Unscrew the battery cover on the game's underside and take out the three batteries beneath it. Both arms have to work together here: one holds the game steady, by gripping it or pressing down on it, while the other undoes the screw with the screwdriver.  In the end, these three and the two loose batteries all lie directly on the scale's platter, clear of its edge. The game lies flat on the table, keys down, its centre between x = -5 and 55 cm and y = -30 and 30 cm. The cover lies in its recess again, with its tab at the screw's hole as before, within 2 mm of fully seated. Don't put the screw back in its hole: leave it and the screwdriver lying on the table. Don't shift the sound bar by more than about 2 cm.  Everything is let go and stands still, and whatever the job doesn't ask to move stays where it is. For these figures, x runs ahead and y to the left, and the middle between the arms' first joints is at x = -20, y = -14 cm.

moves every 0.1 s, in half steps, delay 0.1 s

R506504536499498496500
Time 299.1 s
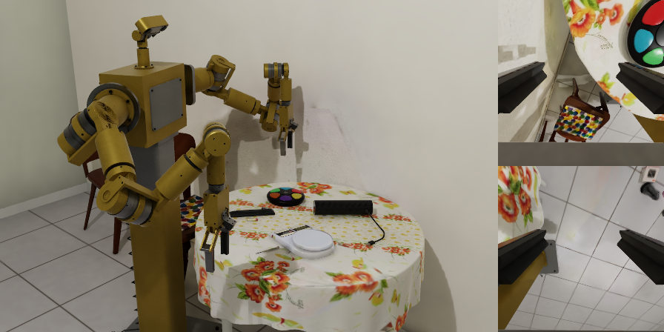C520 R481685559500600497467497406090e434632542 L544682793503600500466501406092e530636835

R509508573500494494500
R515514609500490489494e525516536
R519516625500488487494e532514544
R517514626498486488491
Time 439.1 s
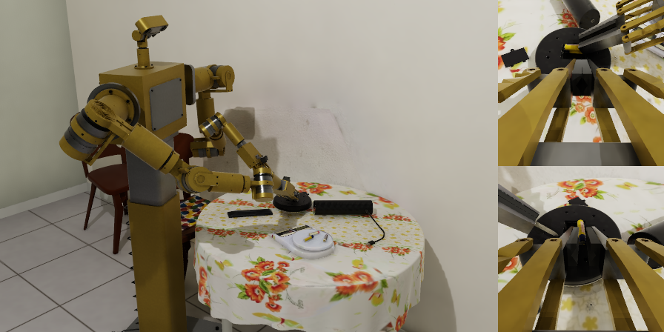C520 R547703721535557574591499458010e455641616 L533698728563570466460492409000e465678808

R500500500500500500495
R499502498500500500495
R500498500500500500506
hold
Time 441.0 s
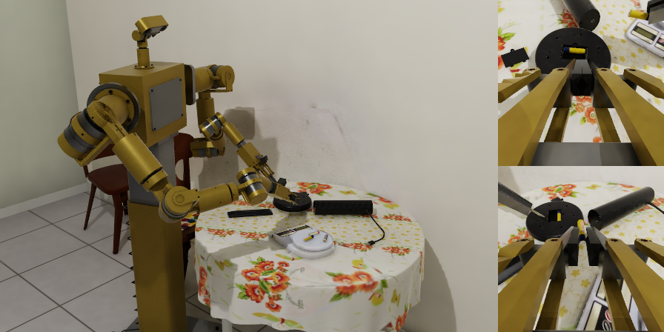C520 R544692687548554570583500443010e446651580 L533698728563570466460492409000e465678808

R505508365499520498500e442516421
R505508365499520498500e440514428
R504508367502522499500
R502510380502520499500
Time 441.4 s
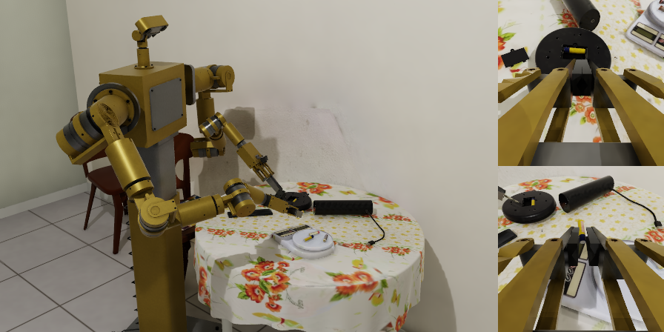C520 R546692660558552562573499432010e435653564 L533698728563570466460492409000e465678808

R501510394500516500500
R498524435498508501500
R499538473
R498526494
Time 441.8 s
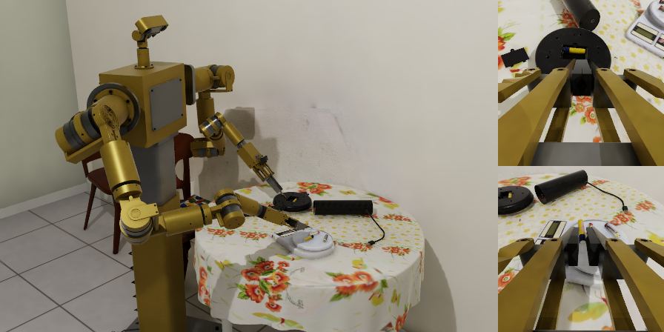C520 R547695642565552556567498426010e427653555 L533698728563570466460492409000e465678808

R497510499
hold
hold
R499508498
R496518495
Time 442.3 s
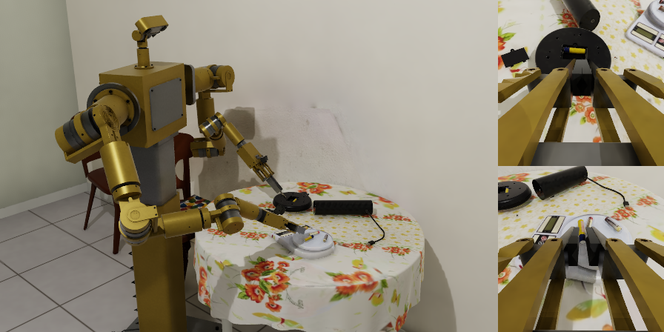C520 R546697642564552556567498425010e426654555 L533698728563570466460492409000e465678808

R494522496
R494520496
R497518497
R497514499
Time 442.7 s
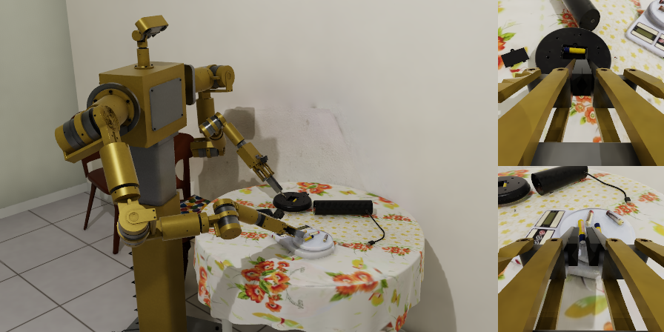C520 R546701641564552556567498426010e425655555 L533698728563570466460492409000e465678808

R498508501502502499514
R500502500502502499507
hold
hold
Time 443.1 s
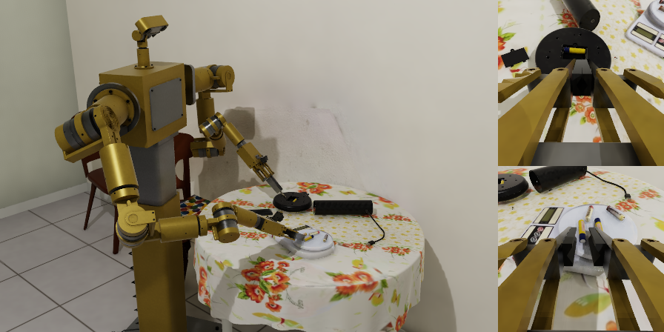C520 R545703641565551556566499425017e423656556 L533698728563570466460492409000e465678808

hold
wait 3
R492468496
R487434492
R491444529497492499506
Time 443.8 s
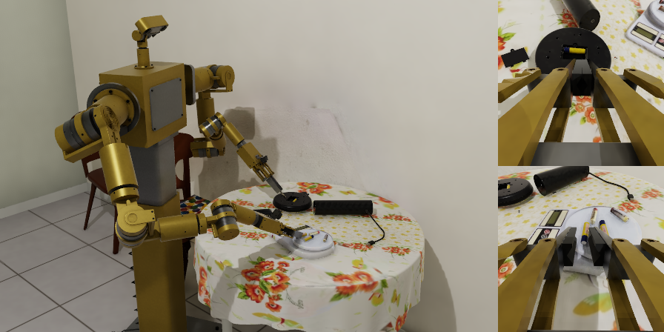C520 R543699642564551557566501425017e424655555 L533698728563570466460492409000e465678808

R495468570496486499506
R496484608498482501513
R497490624500480500510
R498494632500480500515
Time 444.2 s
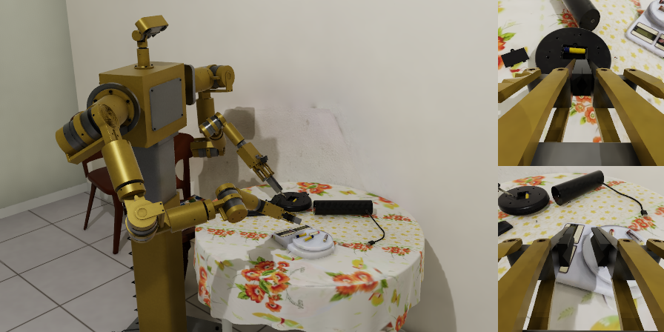C520 R542693656558553562573499432026e431653560 L533698728563570466460492409000e465678808

R498494632500480500510
R496492633501480502515
R495494631499480503511
R496492633498480501515e546492605
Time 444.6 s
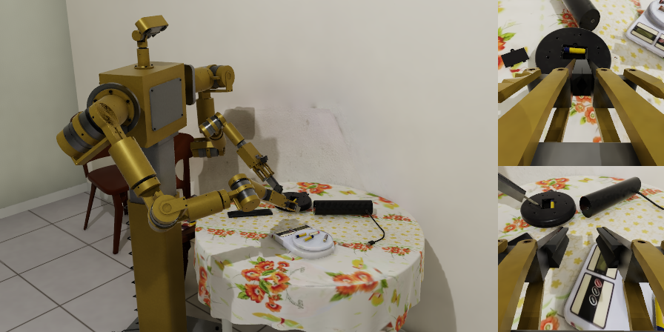C520 R542694682548554569582499443042e442653577 L533698728563570466460492409000e465678808

R496492633500480500510e539488609
R496496633501482502514
R499500628501484502510
R507512604501490502507
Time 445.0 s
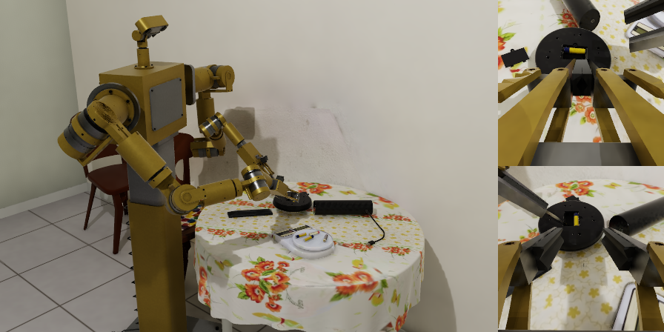C520 R541696707538556573589499455057e450650597 L533698728563570466460492409000e465678808

R515526579
R511516543
R500500517
hold
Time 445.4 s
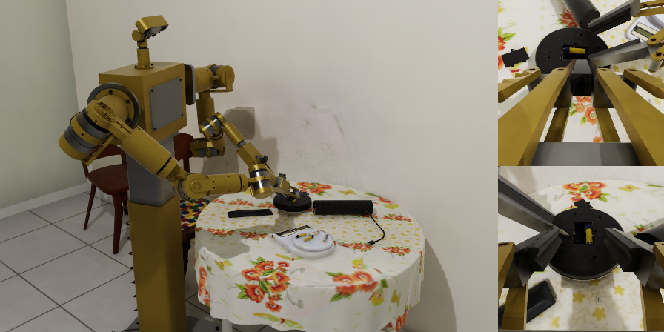C520 R543700720535557574591499458060e453646612 L533698728563570466460492409000e465678808

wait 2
R500512500
R502526499
R500526500
R498518501
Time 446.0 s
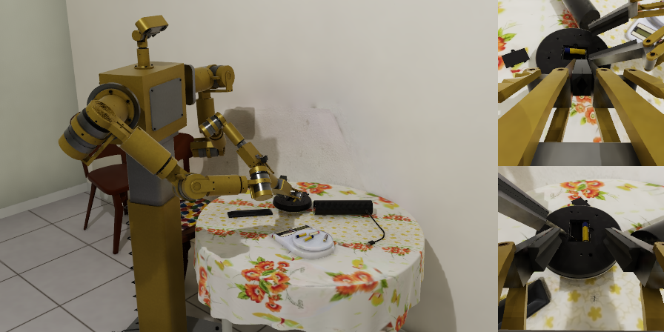C520 R544702720536557574591499458060e453646612 L533698728563569466460492409000e465679808

R497514497 Le485500493
R496514495 Le482500491
R496516495
R496516495
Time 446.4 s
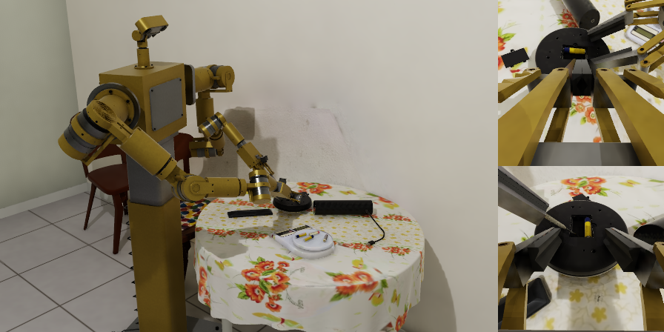C520 R543704720535556575591499458060e452647613 L533698728563570466460492409000e464679808

R497508497 L505500502504502501500
R497504499 L508500504508504499500
R499504498 L511500502506504498500
L513500500502504499500
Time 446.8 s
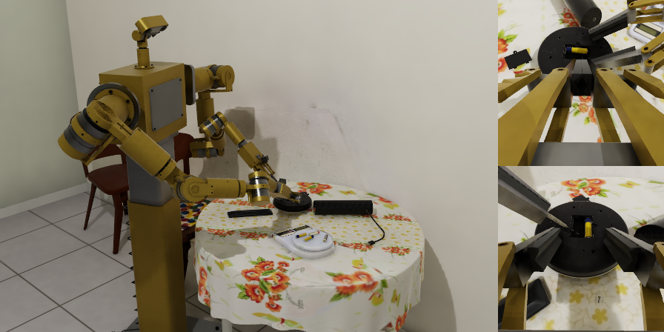C520 R543704720536555575591499458060e451647613 L534699729563571467459495409000e465678807

L513500500
L513500500496500499500e486502509
L512502498e480502516
L509508501496500499500
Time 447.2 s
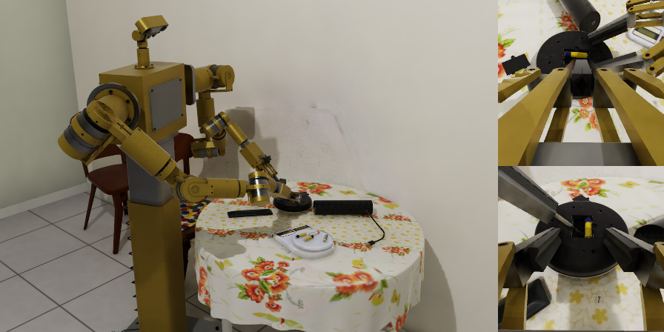C520 R543704720536555575590499457060e451647613 L536698728562570466457494410000e465679808

L509504497496500495500
L509506501498500494500
L504506501
L501504504e487500498
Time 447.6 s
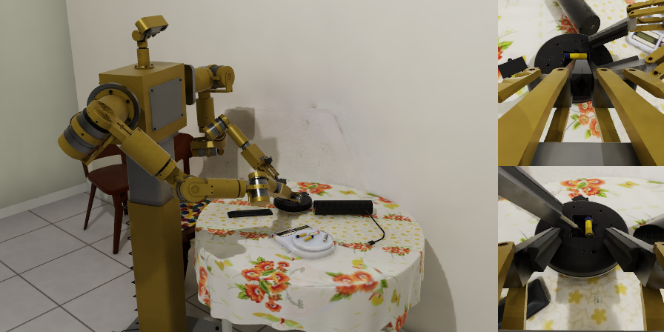C520 R544704720536555575590499457060e451647613 L538699727564567463457492410000e464679811

Le487500494
hold
hold
hold
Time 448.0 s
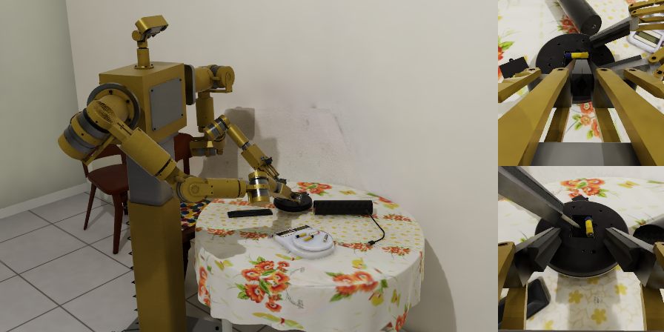C520 R544704720536555575590499457060e451647613 L538699728564567464457493410000e463679812

L500496500499504498500
L499494498499508496500
hold
hold
hold
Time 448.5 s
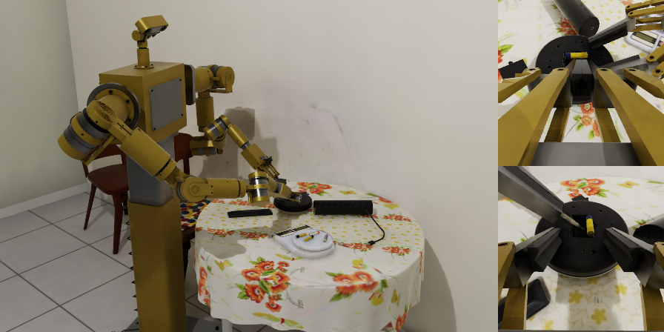C520 R544704720536555575590499457060e451647613 L538699727564566461454493411000e463679814

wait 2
R500492500
R503482503
R508478499500500500495
R511476494500502500495
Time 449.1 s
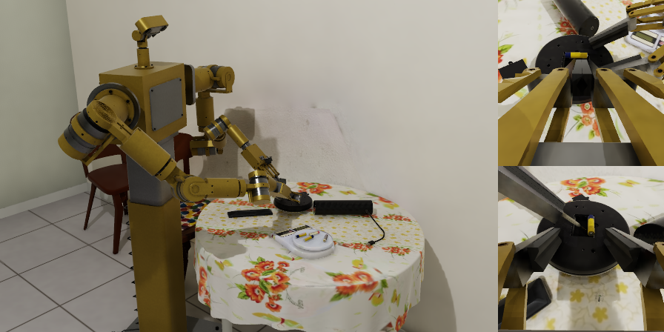C520 R543704720535556575590500457060e452647613 L538699727564566461454493411000e463679814

R513474489501502497495
R514474486499502498492
R507488491500502500492
R504494499499500498492
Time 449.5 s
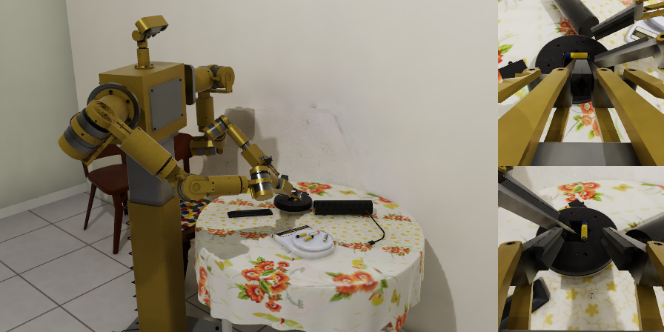C520 R546699718537556574590500456052e453646611 L538699727564566461454493411000e463679814

R502498499500500500492
R500500500500500500492
R500500500500500500495
hold
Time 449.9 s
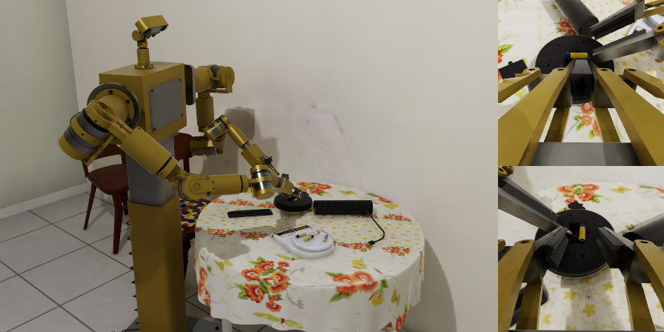C520 R546698718537556574590500456041e453645611 L538699727564566461454493411000e463679814

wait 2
R501502504500500500495
R503506508500500500495
R503508509500500500492
R503506509500500500492
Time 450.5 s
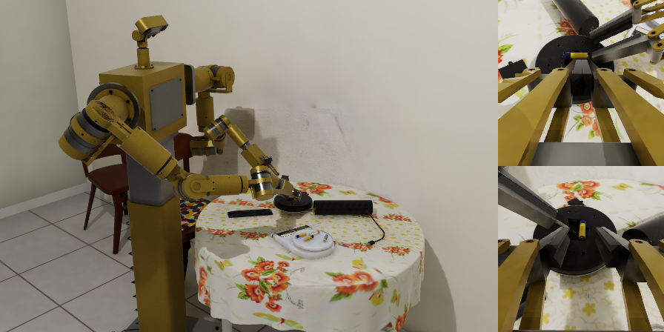C520 R546701718537557574590499456036e453645611 L538699727564566461454493411000e463679814

R503506509500500500492
R503506509500500500492
R503506508500500500492
R503508508500500500493
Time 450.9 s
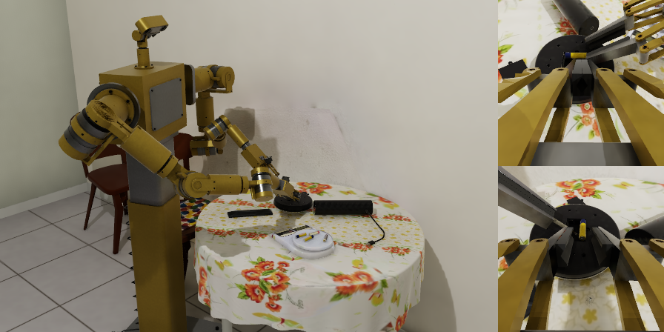C520 R547702719537557574590499456025e453644614 L538699727564566461454493411000e463679814

R502510506
R500508506
R499508503
R500508500
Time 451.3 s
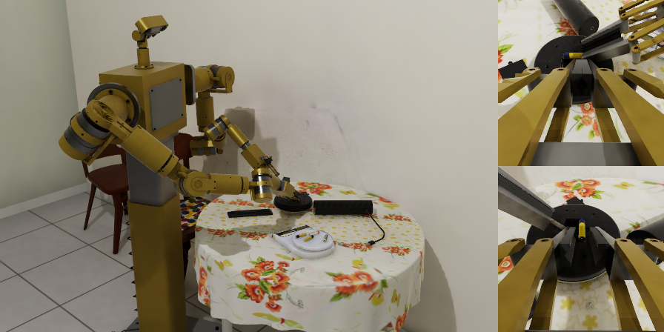C520 R547703720537556574590499456021e454644616 L538699727564566461454493411000e463679814

R500506500
hold
hold
hold
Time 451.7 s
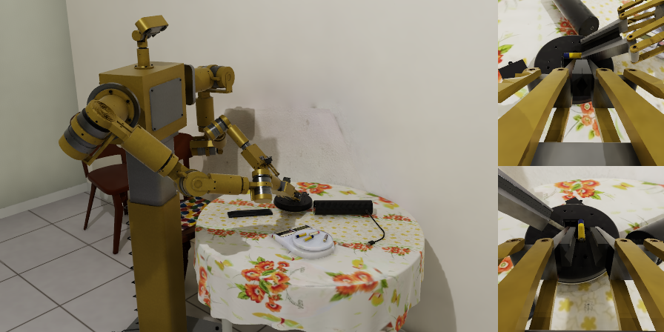C520 R548703721537556574590499456021e454643616 L538699727564566461454493411000e463679814

hold
R501500502
R501500504
R501500504
hold
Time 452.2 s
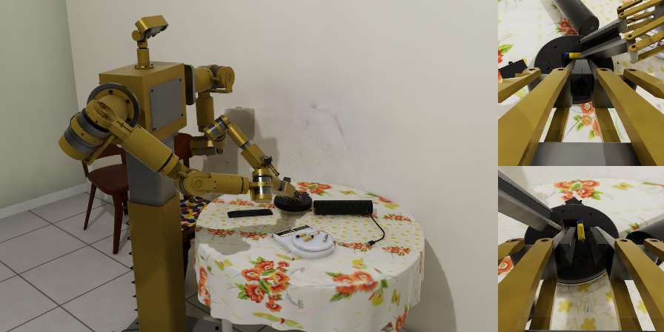C520 R548703721538556574590499456021e454643617 L538699727564566461454493411000e463679814

hold
hold
hold
R499500503
R499500504
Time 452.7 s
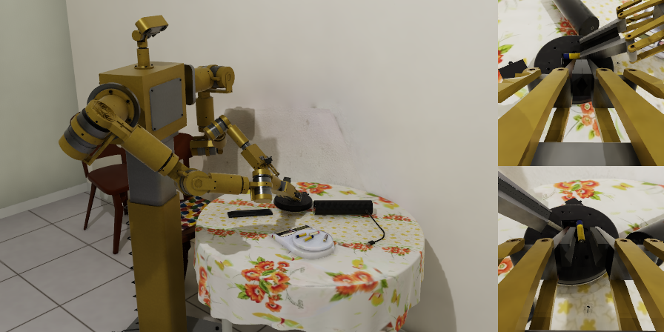C520 R548703721538556574590499455021e454643617 L538699727564566461454493411000e463679814

hold
hold
hold
hold
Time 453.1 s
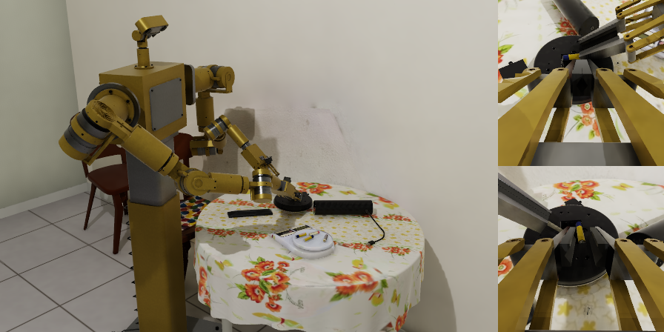C520 R549703721538556574589499455021e454643617 L538699727564566461454493411000e463679814

hold
L501500504
L503500508
L503498508
L505498507
